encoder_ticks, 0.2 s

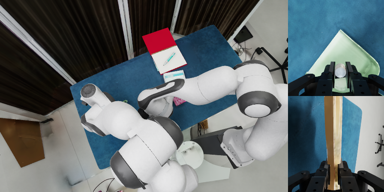R joints 15 34 40 -121 88 158 84, 328 299 95, -17 77 -61, -13 60 79, 9. L joints -1 16 18 -134 -9 149 -64, 489 408 78, -1 0 -100, 68 -73 -1, 15. Camera 169 281 1135, 27 -11 -96, -40 -92 0
2220,2430,2499,669,3054,3847,3008,9,2040,2231,2252,519,1943,3744,1323,15

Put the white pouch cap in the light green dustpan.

2228,2452,2489,677,3052,3849,2994,0,2068,2260,2226,526,1935,3767,1447,0
